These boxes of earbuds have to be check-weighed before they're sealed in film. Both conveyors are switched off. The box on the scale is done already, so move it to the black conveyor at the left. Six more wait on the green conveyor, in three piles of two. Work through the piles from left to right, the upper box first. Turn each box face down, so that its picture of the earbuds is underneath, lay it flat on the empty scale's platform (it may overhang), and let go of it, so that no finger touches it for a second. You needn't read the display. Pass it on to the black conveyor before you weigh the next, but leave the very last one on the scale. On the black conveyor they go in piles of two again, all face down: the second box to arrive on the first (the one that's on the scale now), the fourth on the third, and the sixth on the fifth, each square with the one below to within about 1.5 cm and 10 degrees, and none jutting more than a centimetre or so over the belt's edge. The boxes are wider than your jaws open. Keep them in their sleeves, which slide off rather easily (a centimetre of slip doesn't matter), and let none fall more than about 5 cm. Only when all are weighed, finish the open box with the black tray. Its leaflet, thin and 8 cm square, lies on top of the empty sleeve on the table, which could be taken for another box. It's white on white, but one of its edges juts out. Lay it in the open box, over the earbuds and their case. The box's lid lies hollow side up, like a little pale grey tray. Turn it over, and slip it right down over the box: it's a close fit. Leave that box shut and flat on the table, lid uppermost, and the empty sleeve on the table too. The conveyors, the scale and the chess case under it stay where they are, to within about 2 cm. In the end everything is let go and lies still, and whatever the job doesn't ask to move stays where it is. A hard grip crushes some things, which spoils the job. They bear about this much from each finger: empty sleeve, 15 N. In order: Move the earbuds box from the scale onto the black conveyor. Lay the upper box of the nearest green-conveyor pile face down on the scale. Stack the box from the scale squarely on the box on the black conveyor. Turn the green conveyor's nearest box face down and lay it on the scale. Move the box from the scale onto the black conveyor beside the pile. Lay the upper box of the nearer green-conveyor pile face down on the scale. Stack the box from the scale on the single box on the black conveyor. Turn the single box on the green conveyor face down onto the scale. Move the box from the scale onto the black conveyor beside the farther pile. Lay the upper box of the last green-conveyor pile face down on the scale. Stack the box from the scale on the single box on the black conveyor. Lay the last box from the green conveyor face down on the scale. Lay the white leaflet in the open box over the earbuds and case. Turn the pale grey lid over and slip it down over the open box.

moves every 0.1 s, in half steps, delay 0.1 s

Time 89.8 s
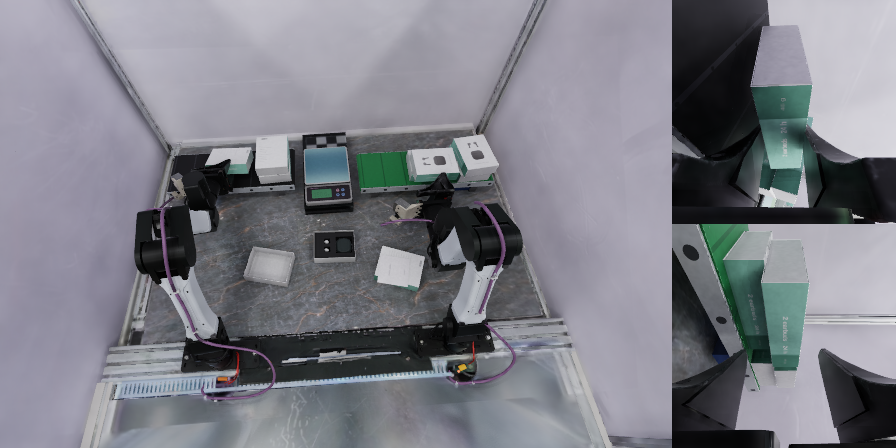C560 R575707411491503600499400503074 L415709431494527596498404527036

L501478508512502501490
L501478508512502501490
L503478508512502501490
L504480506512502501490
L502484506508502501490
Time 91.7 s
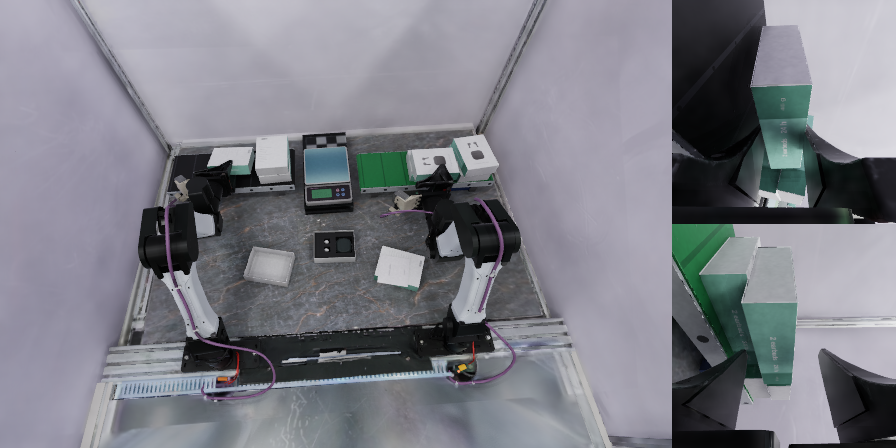C560 R575705418491500600500400500074 L416710431493520598499402520036

R499516516 L502502494
R499518514494500500500 L502504494
R499516514494500500500 L502504494
R499512516
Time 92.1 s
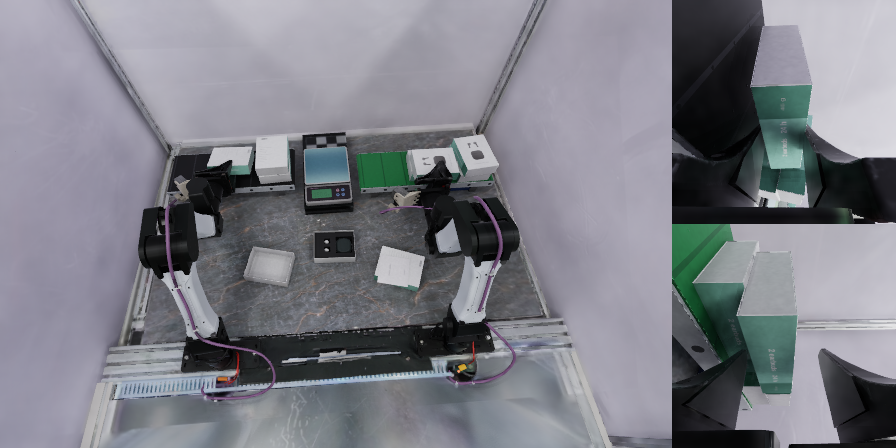C560 R574704421491500600500400500074 L416710431492520598499402520036

R499512514
R499514510494500500500 L500494500
R500516506 L500494500
R500516506 L500494500
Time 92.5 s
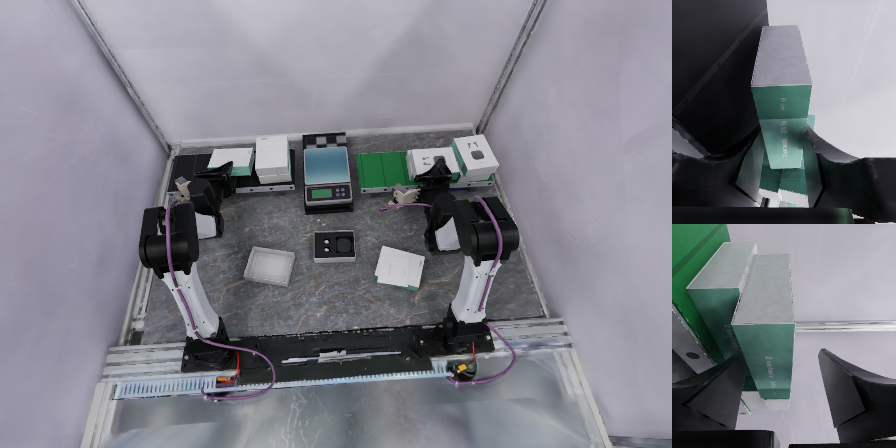C560 R574704422491500600500400500074 L416710431492520598499402520036

R500516504 L500494500
R500516504 L500494500
R500516504 L500494500
R500514502 L500494500
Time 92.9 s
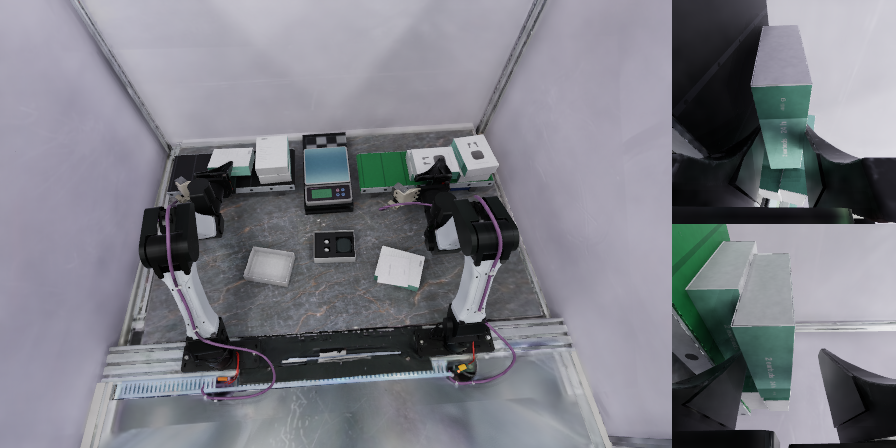C560 R575704422491501600500400500074 L416710431491520598499402520036

R498514500 L500494500
R498514498 L500496500
R498514498 L500496500
R498514498 L500496500
R500514498 L500496500
R500514498 L500496500
R500514498 L500496500
R500514498 L500496500
R498512498 L500496500
R498512498 L500496500
R500512498 L500496500
R500512498
R500512498
R500512498
R500510498
R498510498
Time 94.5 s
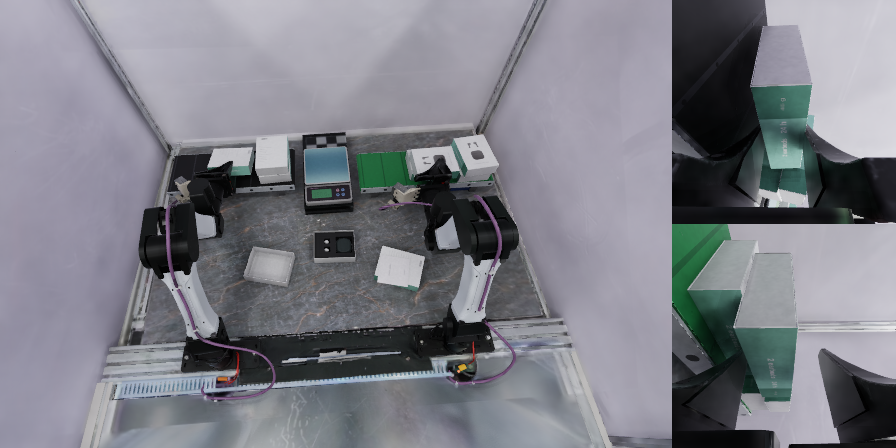C560 R575704423491501600500400501074 L416710431491520598499402520036

R500510498
R500508498
R500494498
R500472498510500501500
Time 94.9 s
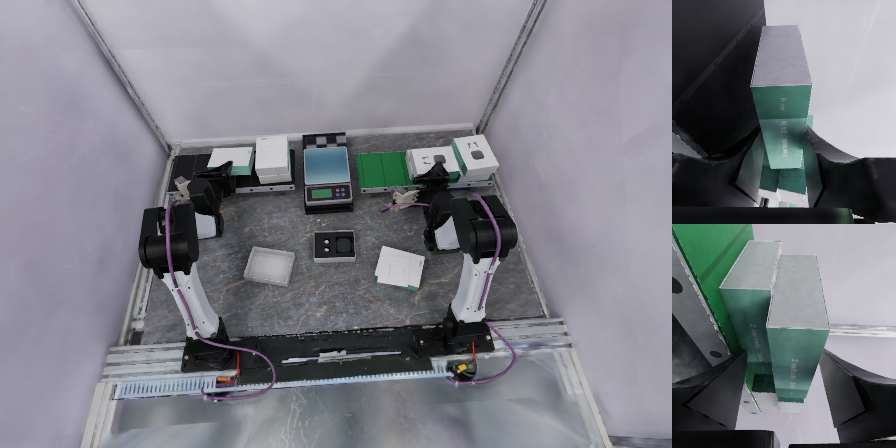C560 R574710423491507599499400507074 L416710431491520598499402520036

R500468498512500501500
R500470498512500501500
R502470496510500503500 L502504500
R502474492510502503500 L506506500500498502490
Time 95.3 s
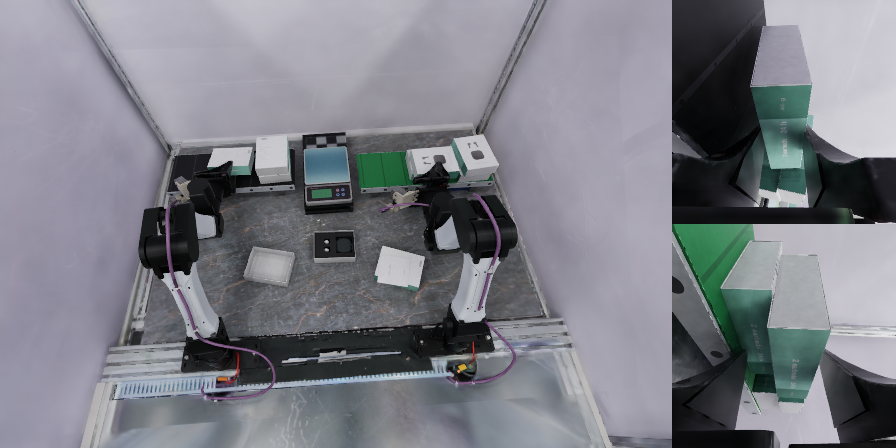C560 R574709423491507599499400507074 L416710431491520598499402520036

R502480492506502502460 L506506500
R502486492504502500460 L504506500
R500492494502500500460 L500506500
R500496494502500500463 L496506500
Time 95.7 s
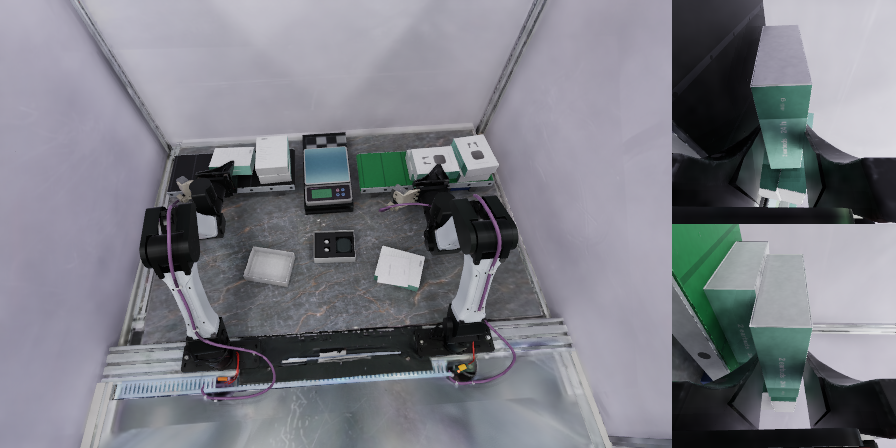C560 R574707422491504600499400504037 L417710431491519598500402519036

R500496494502500500464 L496508500
R500496494502500500464 L498508500
R502496496500500500464 L498508500
R500496498 L498508500498500500518
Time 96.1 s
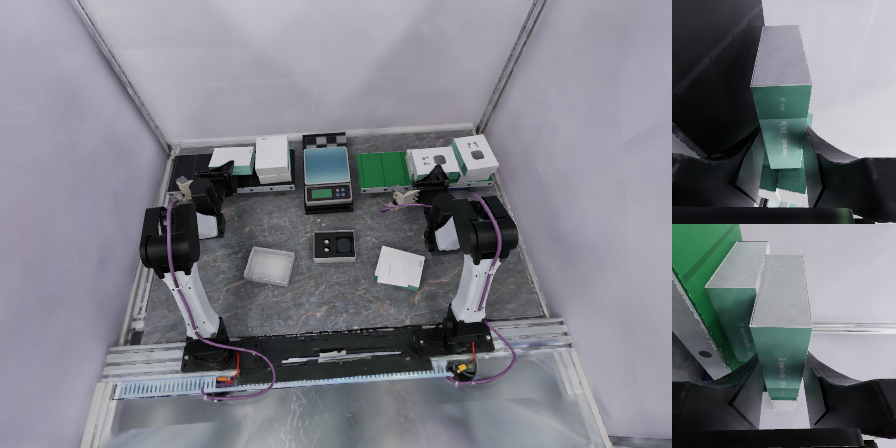C560 R574707422491503599499400503036 L417709431491519598500402519036

L498508500498500500518
L498508500498500500517
L498512500
L498514500
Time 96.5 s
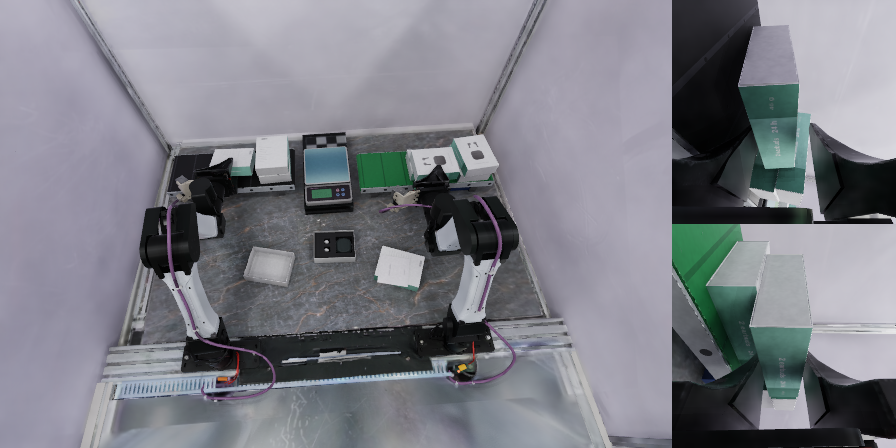C560 R574707421491504599499400504036 L417709431491518598500402518052

L498514500
L498512500
L498512500
L500512500
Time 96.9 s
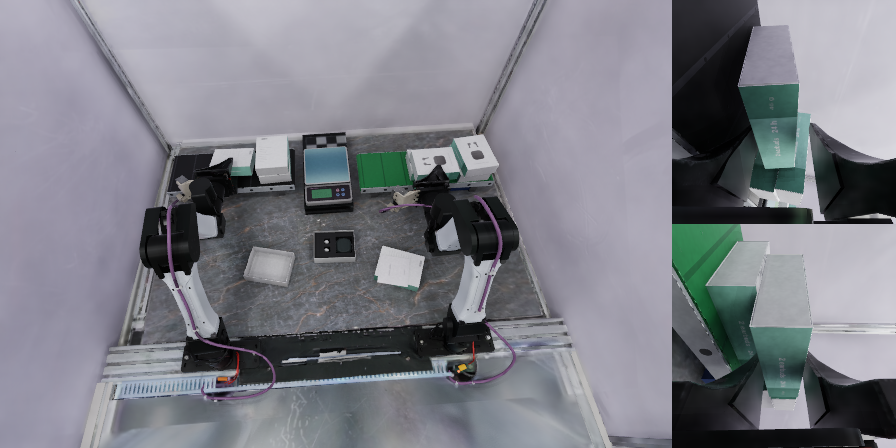C560 R574707421491504599499400504036 L417709431491518598500402518052

L500512500
L500512500
R502478500 L500512476490500499500
R502458500 L503512454484500499500
R492436499501500514490 L504504432478500499500
R482422499500502528490 L505480424480502501500
R462442500498500536490 L515466423488502501500
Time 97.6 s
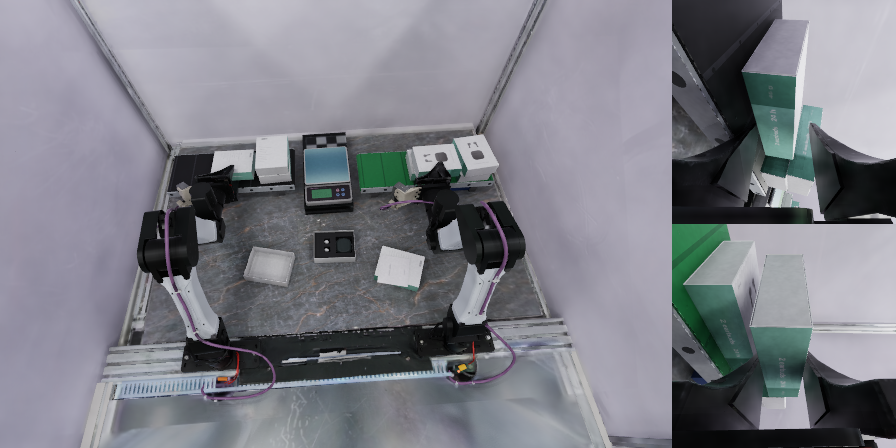C560 R574701421491504599501400504036 L418711425491525596499403525052

R448466503496502538490 L527466420496504500500
R437490506494500534490 L535484424498504500500
R426502505492502534490 L550502437500504498500
R422496503494504534490 L567502454504504498500
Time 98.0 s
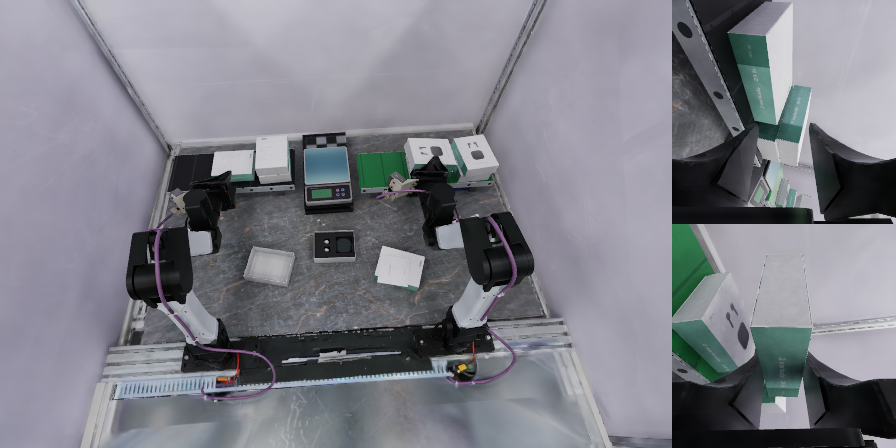C560 R567695420489503599517402505036 L420705413491526596500403526052

R424482503498506532490 L570500466508504499500
R420474503502506532490 L572490470512502497506
R422472503502508534490 L572480472516498495506
R426472501502508532490 L570476474516498493505
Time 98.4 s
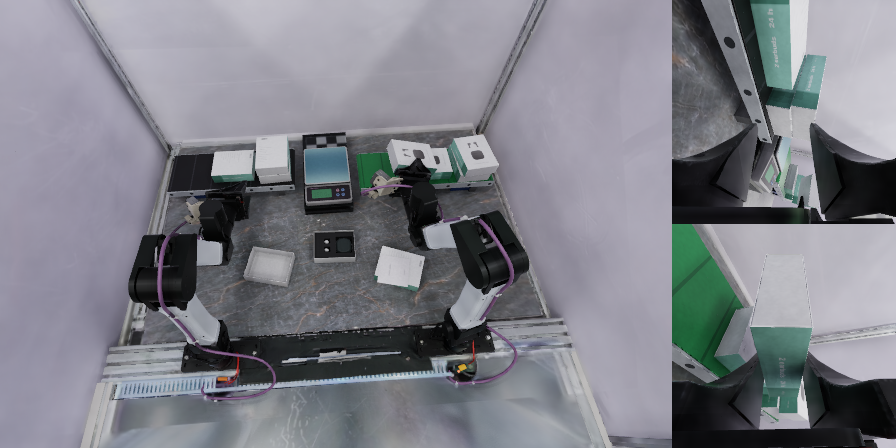C560 R552695419487506599532406510036 L433709407496525597502403525058

R420474503502508534490 L572476474518496493500
R418480503500508532490 L568478474516496493500
R414484505498508532490 L570484472516494493500
R437496506498508524490 L545490481512494493500
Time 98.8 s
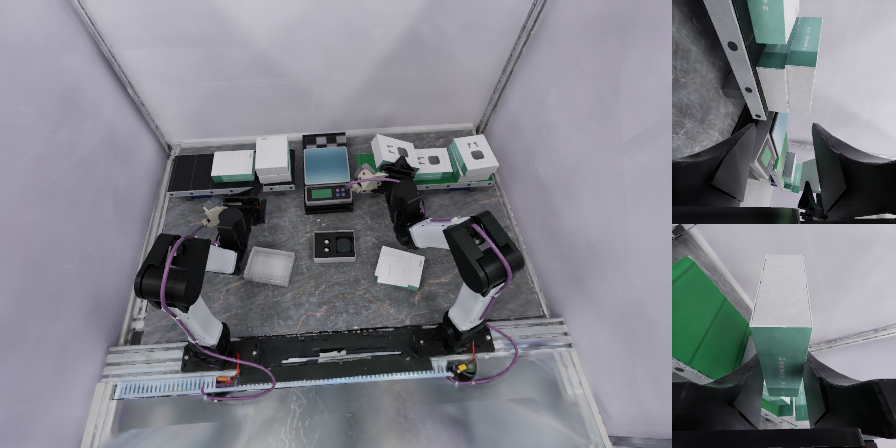C560 R541690418486503599544411509036 L445707404498519598503402519058

R465510508493508546490 L545498481510494493500
R494520508488510569490 L549508479508494493500
R499518508484508591490 L568514472506496494500
R496510508485506605490 L584516467506498494506
